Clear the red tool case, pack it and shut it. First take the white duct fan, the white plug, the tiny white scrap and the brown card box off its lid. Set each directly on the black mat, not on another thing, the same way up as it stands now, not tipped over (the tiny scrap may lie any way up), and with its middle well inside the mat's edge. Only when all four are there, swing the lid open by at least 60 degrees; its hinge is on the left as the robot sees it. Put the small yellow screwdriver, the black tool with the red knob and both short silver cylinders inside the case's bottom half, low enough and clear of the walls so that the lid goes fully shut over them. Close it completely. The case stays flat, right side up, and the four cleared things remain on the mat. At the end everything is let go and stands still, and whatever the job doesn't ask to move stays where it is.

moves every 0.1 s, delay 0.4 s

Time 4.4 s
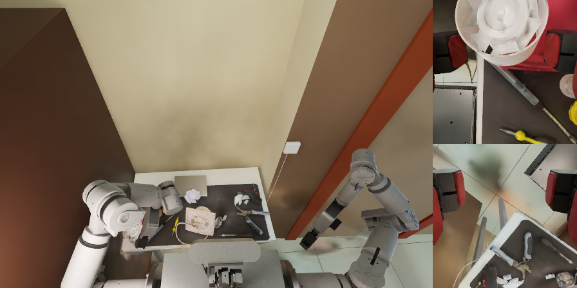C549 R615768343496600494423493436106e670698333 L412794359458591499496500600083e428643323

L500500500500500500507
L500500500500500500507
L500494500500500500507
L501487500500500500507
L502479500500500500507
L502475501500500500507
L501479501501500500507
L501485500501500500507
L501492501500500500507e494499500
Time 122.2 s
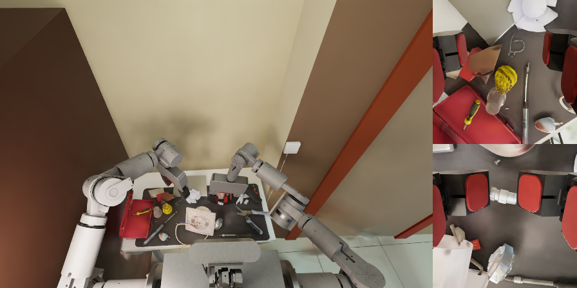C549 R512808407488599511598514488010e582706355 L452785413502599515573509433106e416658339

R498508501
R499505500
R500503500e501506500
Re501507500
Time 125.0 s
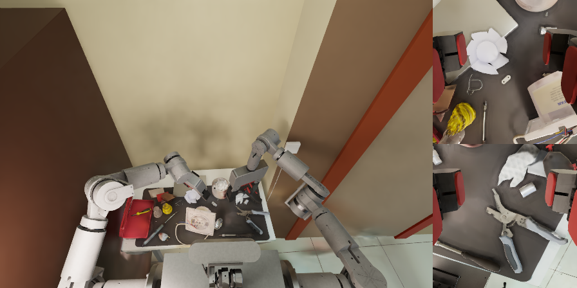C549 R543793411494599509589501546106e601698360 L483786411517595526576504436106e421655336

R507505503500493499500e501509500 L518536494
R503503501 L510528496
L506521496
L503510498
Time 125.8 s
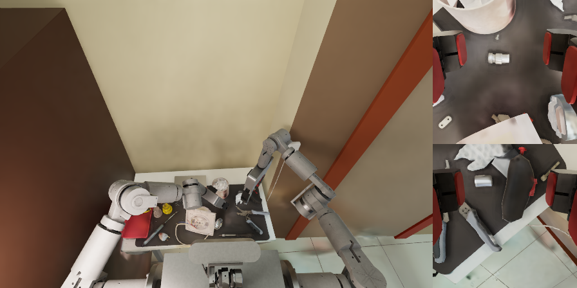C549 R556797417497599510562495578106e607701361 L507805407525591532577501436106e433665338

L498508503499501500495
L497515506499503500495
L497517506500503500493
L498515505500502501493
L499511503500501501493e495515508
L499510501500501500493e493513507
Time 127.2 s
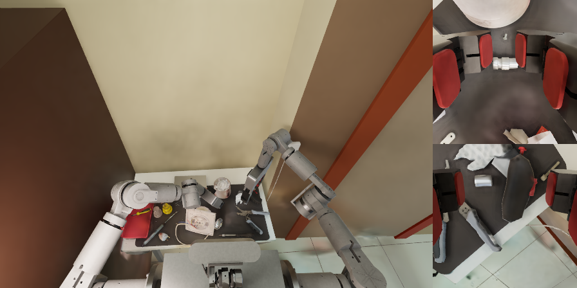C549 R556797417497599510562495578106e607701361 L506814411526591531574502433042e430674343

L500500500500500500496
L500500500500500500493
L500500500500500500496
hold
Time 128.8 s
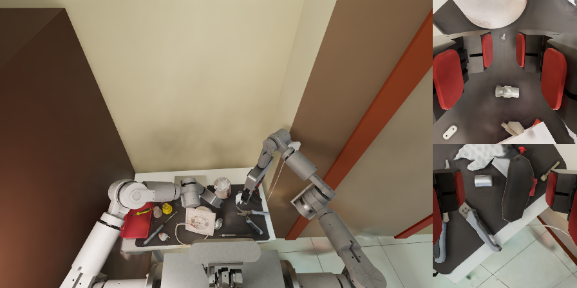C549 R556797417497599509562495578106e607701361 L505809409526592530574501433054e429670342

L488506488494493504500e501511504
L491511490495495503500
L493512494496497503500
L496512495497498502500
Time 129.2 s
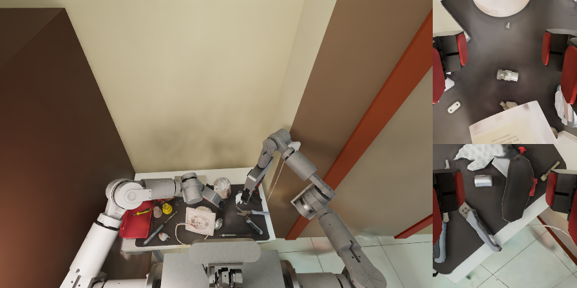C549 R556797417497599509562495578106e607701361 L501805405521594527580499440106e429667341

L498511496
L499508497
L499505499
L500503500
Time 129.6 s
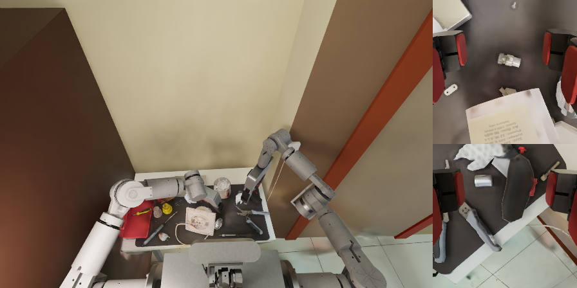C549 R556797417497599509562495578106e607701361 L498808402515596522584499445106e430672342

L500502500
L500502500
hold
hold
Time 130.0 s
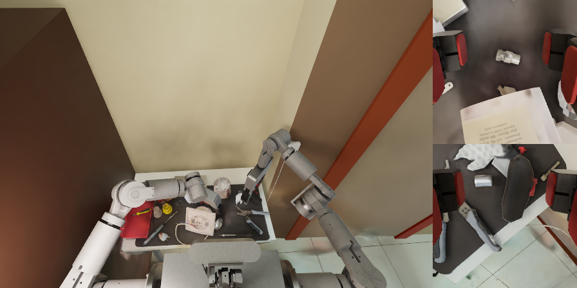C549 R556797417497599509562495578106e607701361 L497811401515597521584499446106e431673343

hold
hold
hold
L501502500500500500495
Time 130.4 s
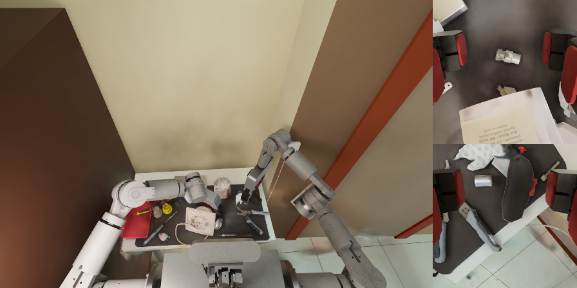C549 R556797417497599509562495578106e607701361 L497812401515597521584499446106e431674343

L501504499500501500495
L502504498500501500493
L502503498500500500493
L501503499500500500493
L501503499500500500493
L501502499500500500493
L500501500500500500493
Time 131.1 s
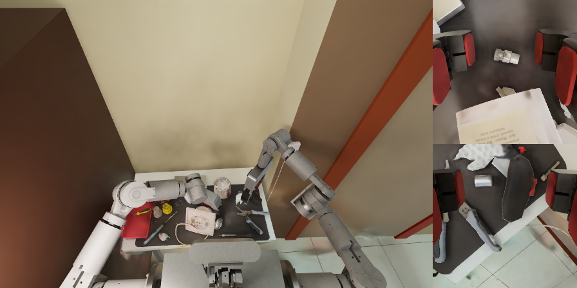C549 R556797417497599509562495578106e607701361 L498813401515597521584499445092e431674343

L500501500500500500493
L500501500500500500493
L500501500500500500493
L500501500500500500493
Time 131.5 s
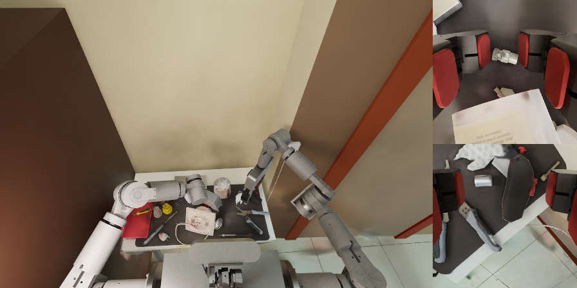C549 R556797417497599509562495578106e607701361 L498814401515597521584499445062e432675343

L500501500500500500493
L500501500500500500493
L500498500500500500493
L501496500500500500495
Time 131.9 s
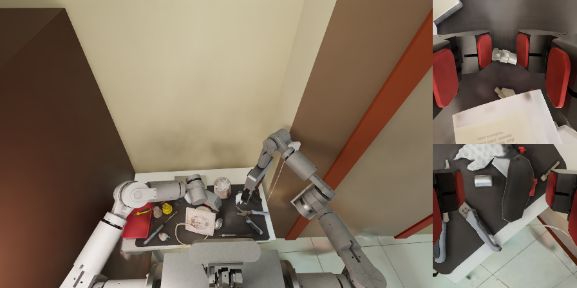C549 R556797417497599509562495578106e607701361 L498814401515597521584499445036e432675343

L501492501500500500495
L500489501500500500495
L501486502500500500495
L501485502
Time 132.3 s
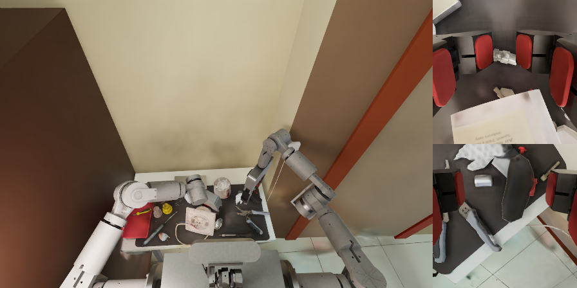C549 R556797417497599509562495578106e607701361 L498815400515597520584499445021e432675343

L500491501
L500498500500500500507
L500500500
hold
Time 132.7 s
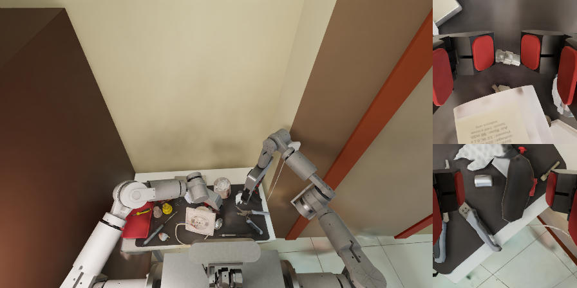C549 R556797417497599509562495578106e607701361 L499810400515597520583499445014e432673342

L502488507500499501500
L505475513500498502500
L499460520499492503500
L493451523498486503500
L468461519496474502500
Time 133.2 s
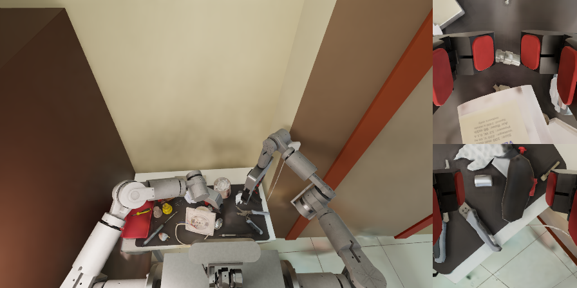C549 R556797417497599509562495578106e607701361 L499807401515597520584499445014e432672342

L449473512493464501500
L442485506495461501500
L440494501498461502500
L438499498498461502500
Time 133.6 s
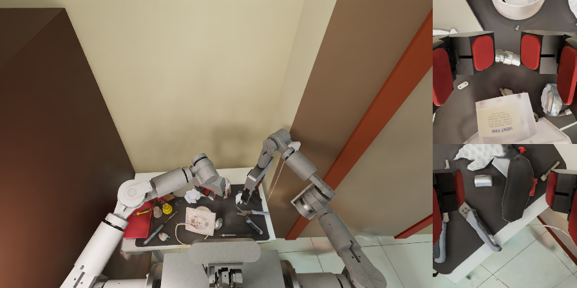C549 R556797417497599509562495578106e607701361 L497790409509598520591500460014e436676342

L439500498498462502500
L439501496498462502500
L439502493498462502500e479489501
L440503486501462503500e474480497
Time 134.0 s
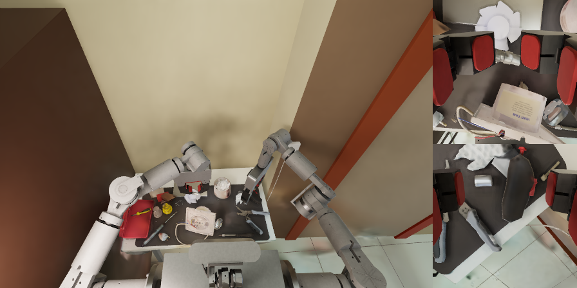C549 R556797417497599509562495578106e607701361 L473785410497599516599500516014e430674343

L444502479503462504500
L446503474504462504500
L445503473505462505500
R510508496498502499500 L447506472505461505500
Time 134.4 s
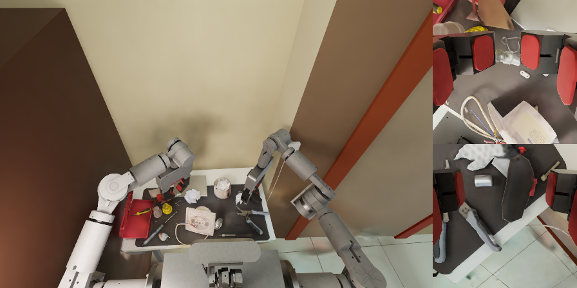C549 R556797417497599509562495578106e607701361 L447786407487599509574504567014e420669343

R520515493497503497500 L448508472505460505500e490483491
R520519493497503496500 L458523470502472504500e493488494
R516519495498502497500 L467536470501484503500
R510515497 L480539477500491501500
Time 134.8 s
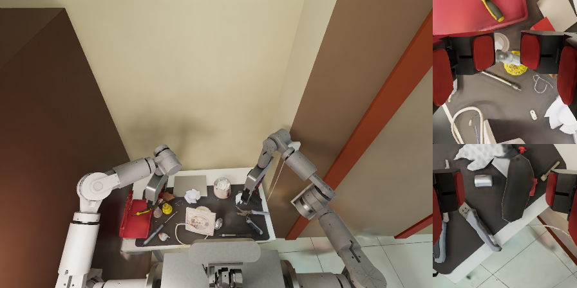C549 R556798417497600509562495578106e607701361 L424788395476597504526502597014e409661341

R505512499499501499500 L487536487500495500500
R502508499e495506499 L493531495e512506504
R500505500 L495526498e517504503
R500503500 L499519499
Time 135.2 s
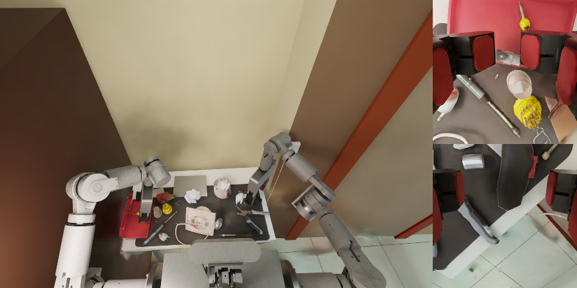C549 R563805414501600506564495576106e609704361 L408798383471596498490499599014e405657339

L500514500
L499507500
Le506500500
Le506499499
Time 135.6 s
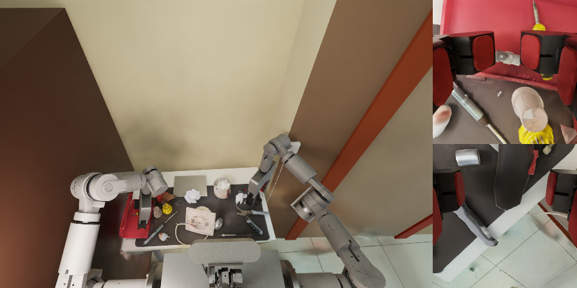C549 R564808414502600505565495576106e608706360 L404810380471596497487499599014e407660340

hold
hold
hold
L500498500500500500540
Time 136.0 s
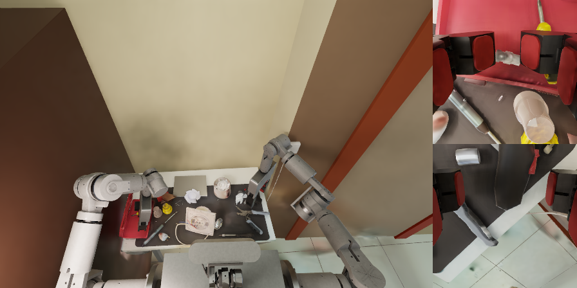C549 R564808414502600505565495576106e608706360 L404813380471596497486499599014e408661341

L500497500500500500540
L500493498500500500540
L500489496500500500540
L501481495500500500540e508483489
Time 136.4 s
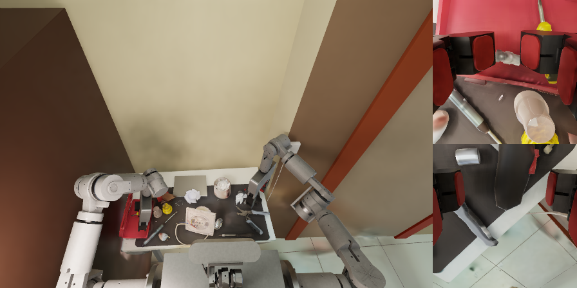C549 R564808414502600505565495576106e608706360 L404813380471596497486499599019e408661341

L502474494500500500523e509479486
L506464497500500500508
L508458499
L508462502
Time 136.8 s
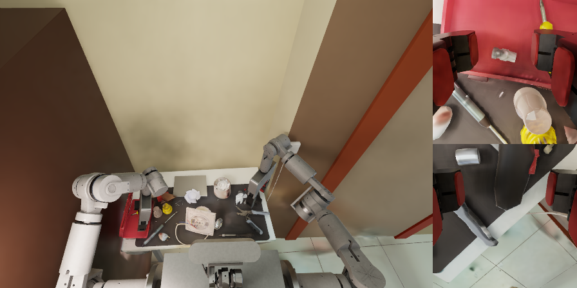C549 R564808414502600505565495576106e608706360 L404809379471596497486499599092e409658339

L507469503
L504484501
L501495500
hold
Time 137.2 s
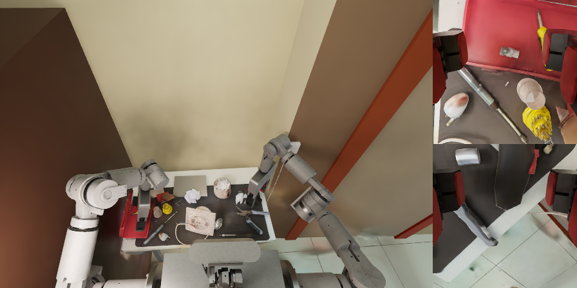C549 R564808414502600505565495576106e608706360 L407795378471596497487499599106e410650333

hold
hold
R501505500499499499495
R502510500499498498495
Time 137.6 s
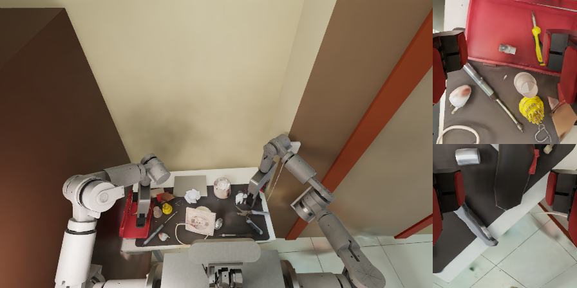C549 R564808414502600505565495576106e608706360 L408788379471596497487499599106e411647331

R501512500499497499493
R501512500500497500493
R501510501500499500493
R501509501500500500493
R501506501500500500493
R501504500500500500493
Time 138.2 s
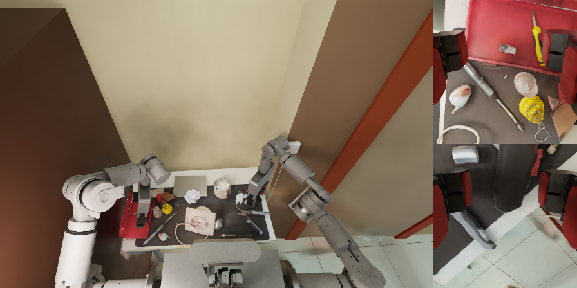C549 R564812414503600504563495578089e606707360 L408788379471596497487499599106e411647331

R500503500500500500493
R500502500500500500493
R500502500500500500493
R500501500500500500493
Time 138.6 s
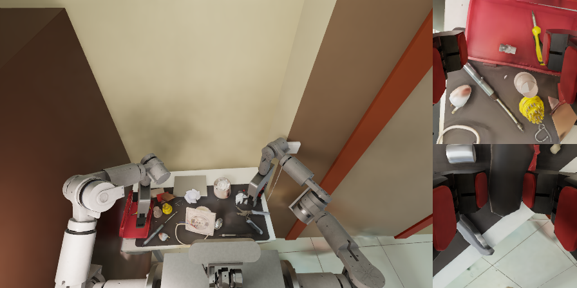C549 R565815414503600504562495578062e607709360 L408788379471596497487499599106e411647331

R500501500500500500493
R500500500500500500493
R500497500500500500493
R500495500500500500495
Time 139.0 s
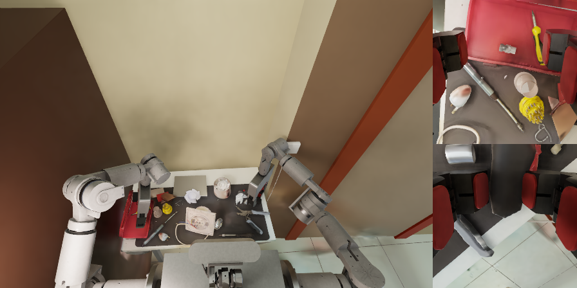C549 R565816414503600504562495578037e607709360 L408788379471596497487499599106e411647331

R499487499500500500496
R498480497
R494477495
R491475493500500500507
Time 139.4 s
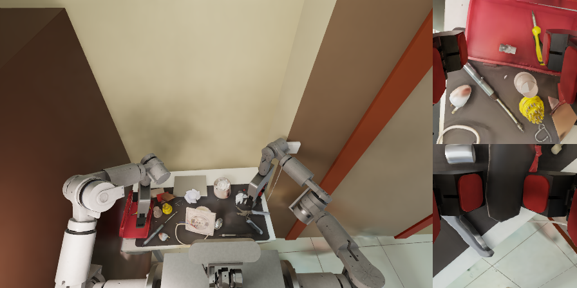C549 R565816414503600504562495578011e607709360 L408788379471596497487499599106e411647331

R495485495
R498496498
hold
hold
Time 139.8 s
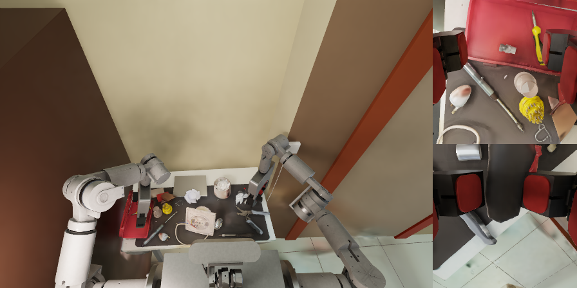C549 R564808413504600504562495578009e607706360 L408788379471596497487499599106e411647331

hold
hold
R496492496499496501505 L512492500499511500500
R491484491499491502500 L523484501498522499500
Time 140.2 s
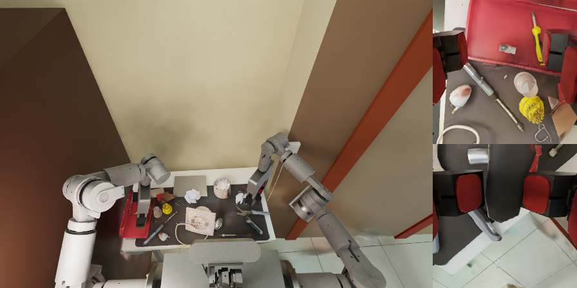C549 R562805412503600504562495578009e606704360 L408788379471596497487499599106e411647331

R486475485499487503500 L537474502497535498500
R482469482498484503500 L546467503496544498500
R479469479498482503500 L550466501496546498500
R476471478498482504500 L550467499497546498500
R473475475499482504500 L550469494497547498500
R471478473500482504500 L550470492497547498500e488492490
